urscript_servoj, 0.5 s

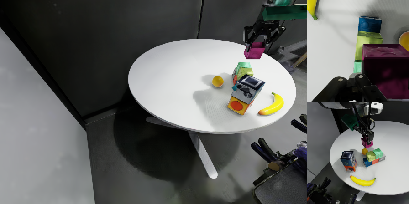R joints 0 20 -10 -123 3 144 24, 567 -109 223, 2 -3 -100, 58 81 -1, 48. Camera 217 516 524, 66 -24 -71, -42 -90 -8
servoj([0.0003, 0.3411, -0.1818, -2.1499, 0.0523, 2.5080, 0.4165])
rq_move(117)

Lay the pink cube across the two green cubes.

servoj([-0.0634, 0.4944, -0.1728, -2.0192, 0.1192, 2.5037, 0.3860])
rq_move(232)
